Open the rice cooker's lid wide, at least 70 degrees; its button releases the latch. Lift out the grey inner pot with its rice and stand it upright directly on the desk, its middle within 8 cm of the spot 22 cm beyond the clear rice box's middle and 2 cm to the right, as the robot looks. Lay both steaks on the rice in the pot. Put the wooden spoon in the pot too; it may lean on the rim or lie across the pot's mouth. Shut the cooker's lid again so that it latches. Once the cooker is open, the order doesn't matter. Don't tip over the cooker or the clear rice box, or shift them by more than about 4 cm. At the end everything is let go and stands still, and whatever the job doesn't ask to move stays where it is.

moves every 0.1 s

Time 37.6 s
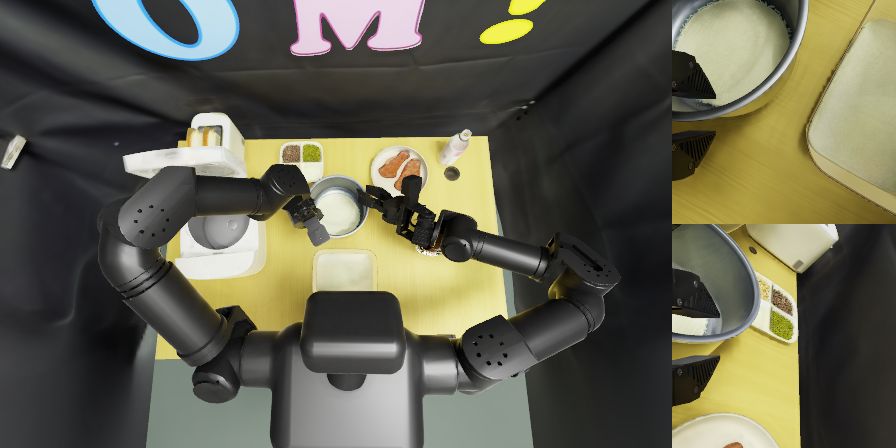C579 R514723321439557556580544542038e625657244 L473730296505600503411506454032e419603270

R504500499 L500496499
R506494500 L500490498
R505487502 L500486500
R503486502 L500485500e491495493
R502486501 L501485500
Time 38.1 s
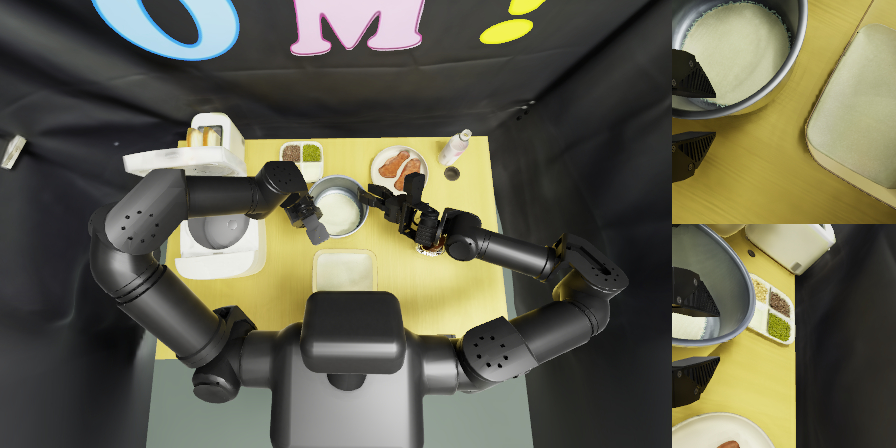C579 R515719320439558555580544541039e626655243 L472725295504600502411505454033e417601268

R502488501 L502487499
R502488501500500500540 L501486499
R502488501500500500540 L500485499
R502487501500501500535 L501485500
R502489501500501499516 L501487499
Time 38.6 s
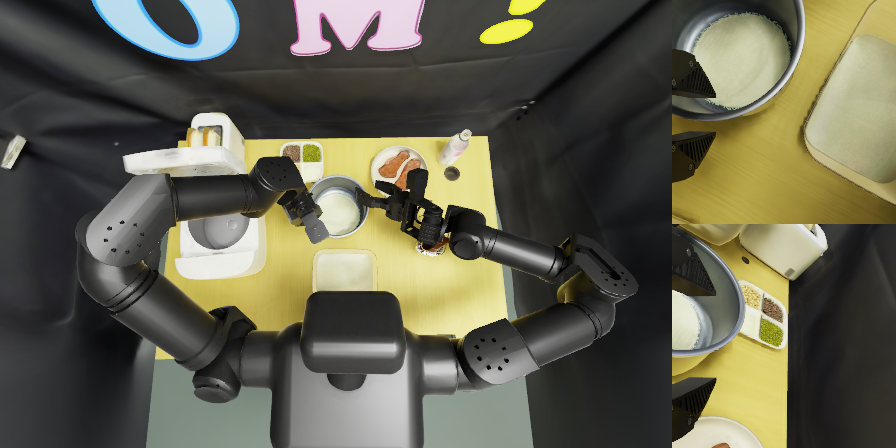C579 R515712320439557555580544541080e626653243 L473718295504600502411505454033e415598265

R502490500500500499506 L500487499
R502490501 L500486499
R502490501 L501485500
R502491501 L501486500
R502495501 L501492500
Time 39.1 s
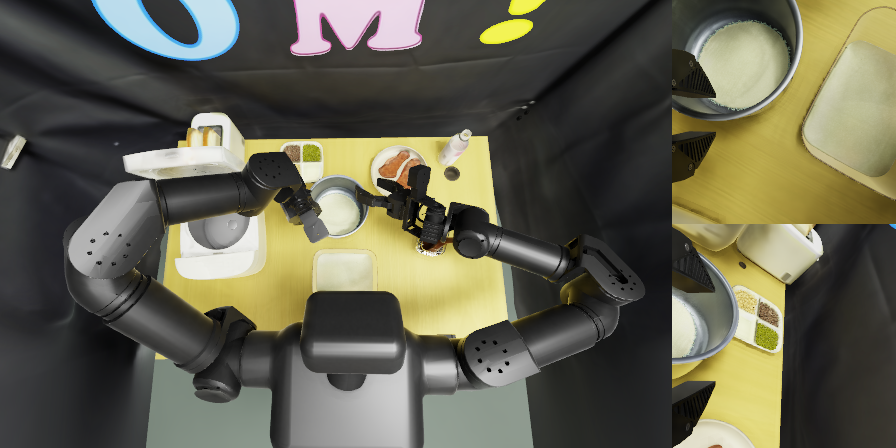C579 R515707320439557555579544542083e627651242 L473711295504600502411505454033e413595262

R502499501 L500497500
R502502500
R502502500
R502502500
R502502500
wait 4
L499498505501500500500e501500500
L495490518502498502500e501499500
L490479536504495504500e502498499
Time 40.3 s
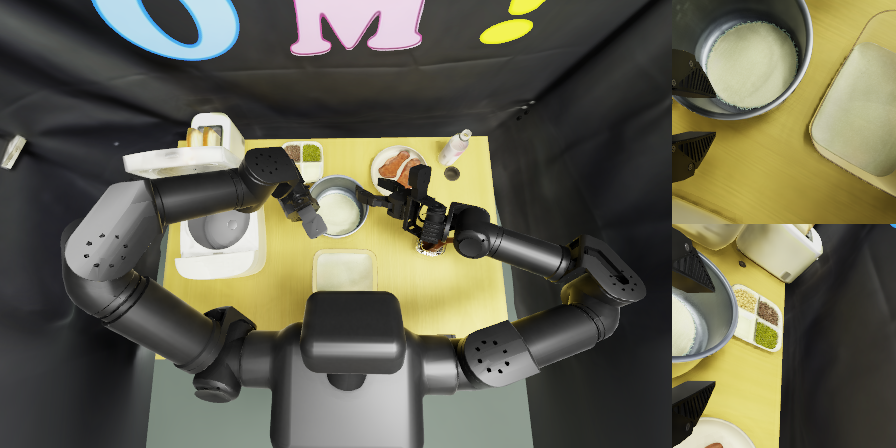C579 R516707321440558555580544541083e627651242 L471708299502600503412504453033e413595261

L487468550505493504500e503497499
L481457558506492505500e504496499
L476448563507491506500e505496498
L473440561508491506500e505496498
L470436555508490505500e504496498
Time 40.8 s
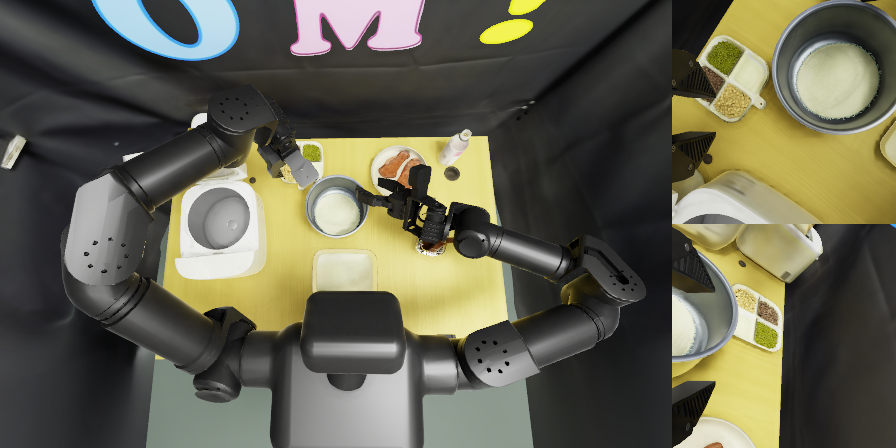C579 R516707321440558555580544541083e627651242 L459687324491599511419499441033e414593261

L469435546507490504500e504496498
L471439537506491503500e505496499
L474447528505492503500e505497499
L480459519504494502500e504498499
L489475511503496501500e502498499
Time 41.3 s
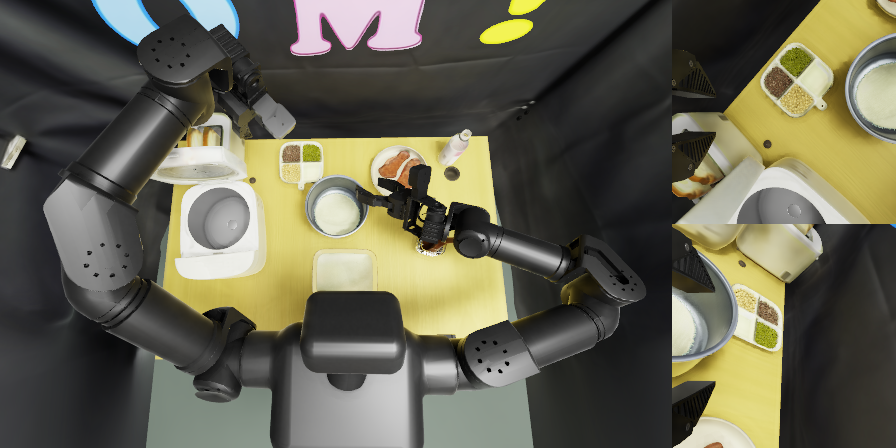C579 R516707321440558555580544541083e627651242 L444659341482597517429499430033e416591260

L496490505e501499500
L501498502
hold
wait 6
R499499502501500501500e500500500
R498495507503499501500e499500502
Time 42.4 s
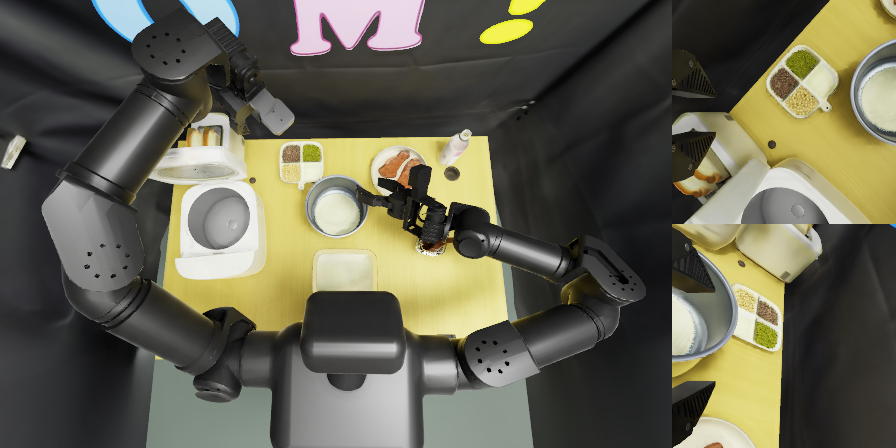C579 R516707321439557555580544542083e627651242 L443657342481597518430500429033e416591260

R496488515507498502500e498500504
R493482523511496503500e497501507
R491478527513495503500e496501509
R490474530516494503500e495501511
R487470530518491502500e494500512
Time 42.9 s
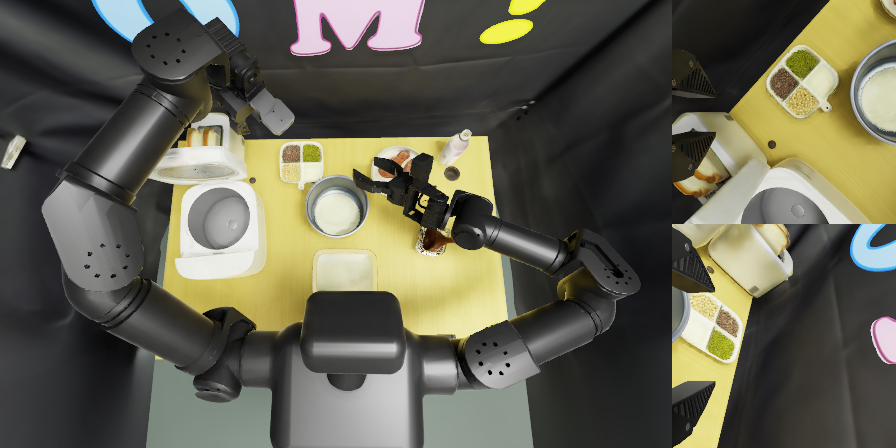C579 R512697334432541561573536558083e625651246 L443657342481597518430500429033e416591260

R486469527520489501500e493500513
R484466524522487500500e492499514
R482469518523485498500e492498515
R481472512524482496500e491497516
R480479504524480493500e490497516
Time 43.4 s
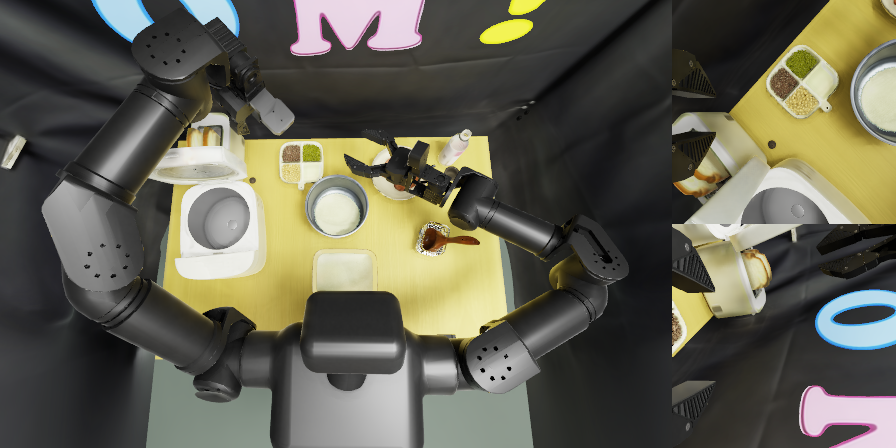C579 R503682342416520550552503585083e621650253 L443657342481597518430500429033e416591260

R482488497524478490500e489496517
R483498490523476486500e489495517
R488511487522476482500e488494517
R494521485521475480500e488493517
R503533485518475477500e487492516
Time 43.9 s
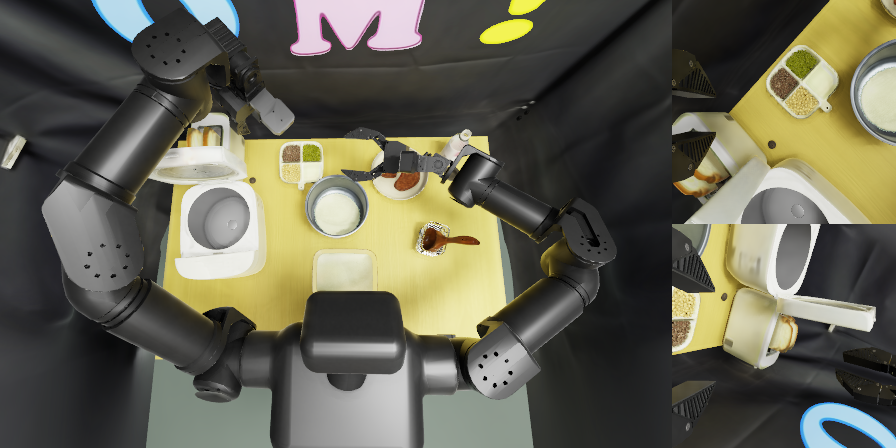C579 R497687335407533518502458591083e615647261 L443657342482597518430500429033e416591260

R514542487516476473500e487492515
R525547491515477471500e487491514
R535548496513478470500e487491514
R546548501511481468500e487490513
R554543506510483468500e488490511
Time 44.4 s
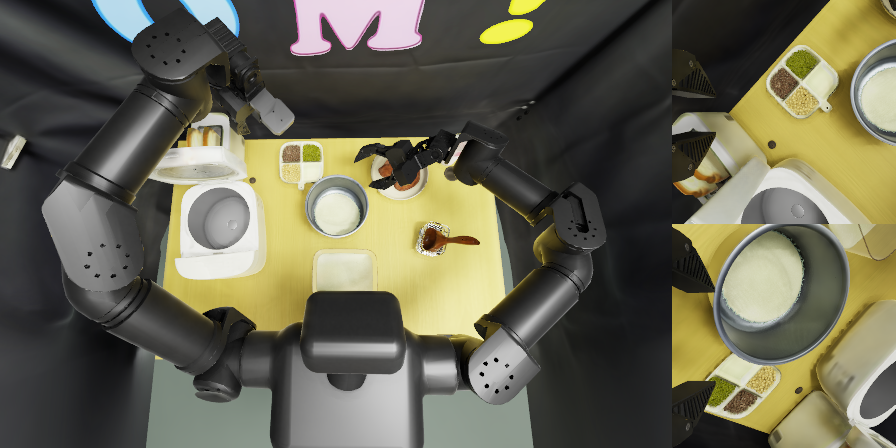C579 R516714331437577498442455568083e609643268 L443657342482597518430500429033e416591260

R560537509508485469500e489490511
R562529513506488470500e489491510
R562520514505490472500e490492509
R557512515504491475500e491492507
R552506514503493478500e492493506
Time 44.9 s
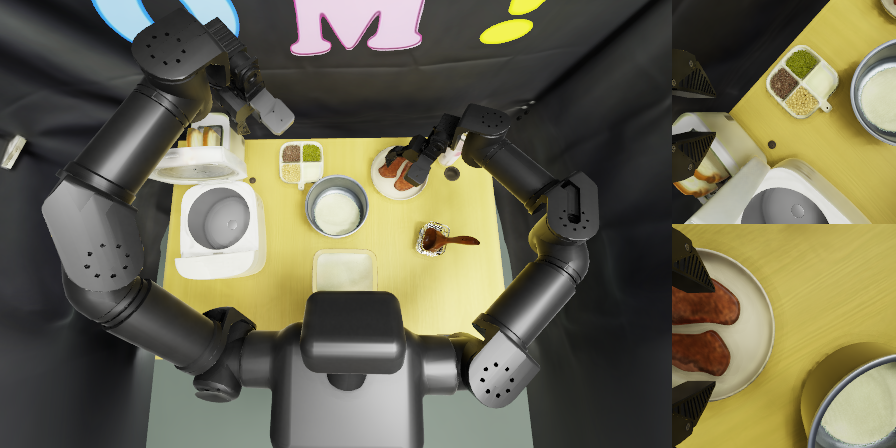C579 R548726337484599498415487551083e605639272 L443657342482597518430500429033e416591260

R542502512503496482500e494494504
R530499509502497487500e496495503
R517498505501498493500e497497502
R505499502e499499501
hold
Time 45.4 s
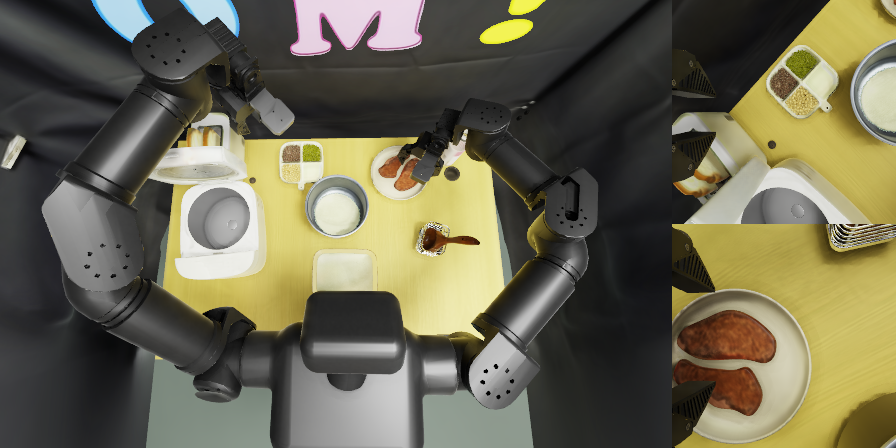C579 R559727340500600500412500548083e603638273 L443657342482597518430500429033e416591260

hold
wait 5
R500504500500500500493
R501509501500500500493
R501514501500500500494
R501515500
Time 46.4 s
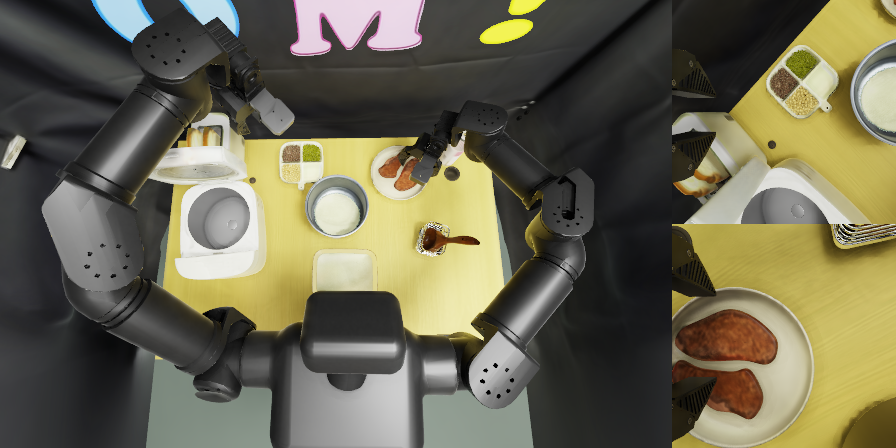C579 R560729341500600500412500547077e602639273 L443657342482597518430500429033e416591260

R501515499 L495500499500500500468
R501515499 L489500499500500500468
R501515499 L485500498500500500477
R501515499 L485499498
R501515500 L486499498
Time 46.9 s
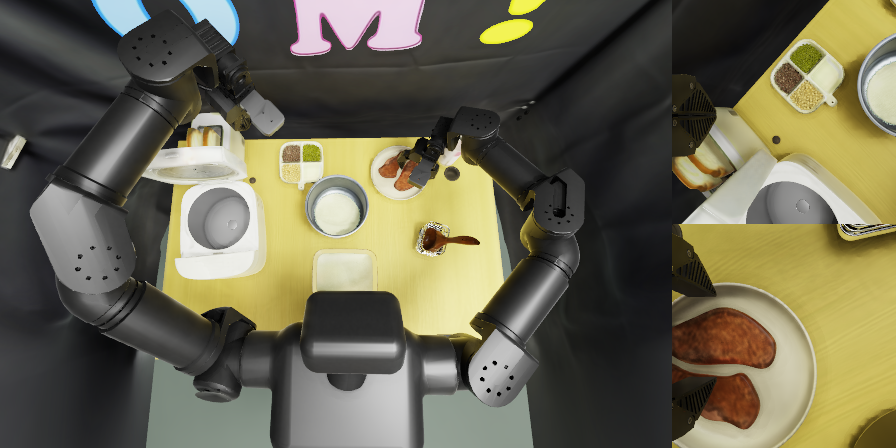C579 R560737341500600500412500547076e601642274 L438657341481596518430500429000e413592258

R501516500 L485499498
R501515499 L485499498
R501515499 L485499498
R501515499 L485499498
R501516499 L484499498
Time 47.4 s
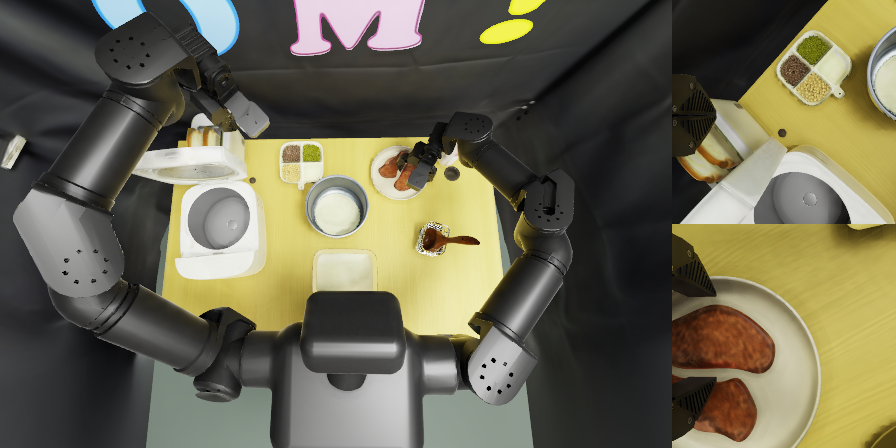C579 R560744341500600500412500547076e599645275 L431657341481597518430500429000e409593257

R501515499 L485499497
R500514499 L485499496
R500513499 L486500494
R500512499 L486501492
R500511499 L489501490
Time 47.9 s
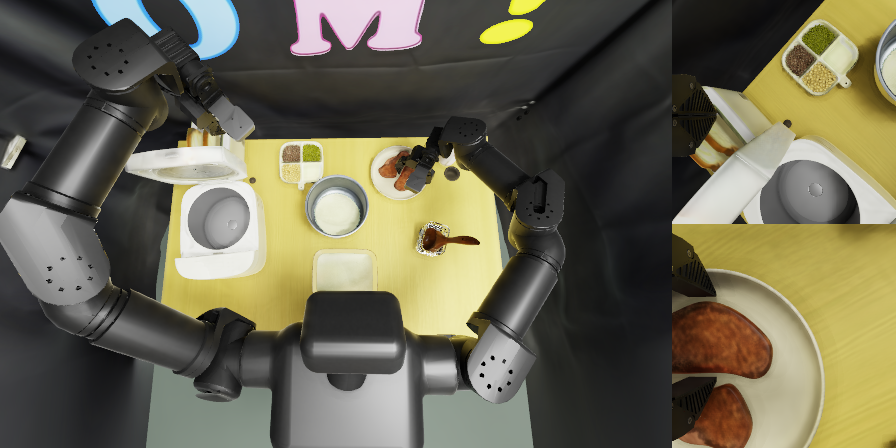C579 R560749341500600500412500547076e597648276 L424657338481596518430500429000e405593254

R500511499 L491501488
R501507499499499500478 L494502487
R502504498499499500478 L496502486
R502503499500500500483 L499502486
R502503498500500500493 L499502486
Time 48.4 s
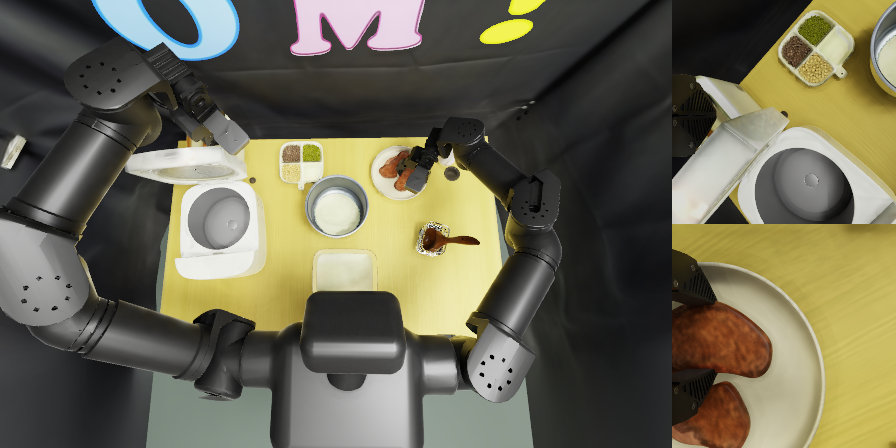C579 R560751341499600500411499546059e597648277 L423658332481596519430500429000e401592248

R502498498 L499503485
R502492498 L499504484
R501487499 L500504484
R500485501500501500506 L500504485
R499485502 L499504485
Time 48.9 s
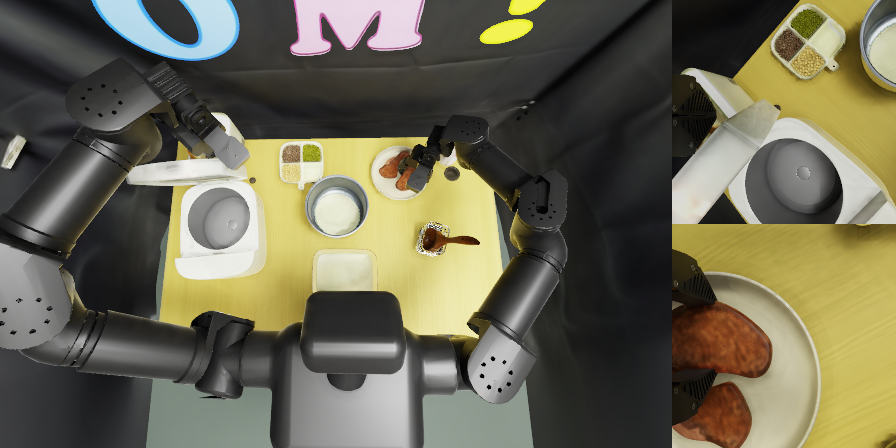C579 R561746340500600499412501547059e598646276 L423660325481596519430500429000e397591242

R500485501 L499504485
R500484501 L499504484
R500484501 L499503484
R499484502 L500503485
R499485502 L500504485
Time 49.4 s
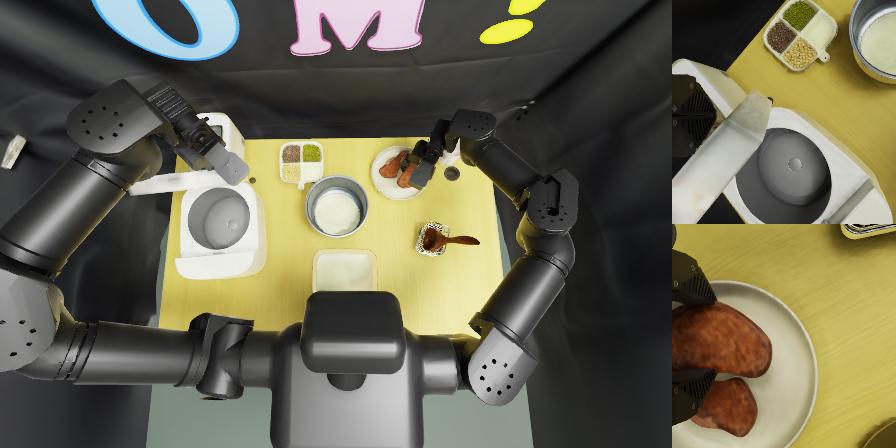C579 R561740340500600499412501547059e600643275 L423661319481596519430500429000e394591237

R499485501 L500505485
R499485501 L499505485
R500484501 L499505485
R500484501 L500505485
R499484501 L500506486
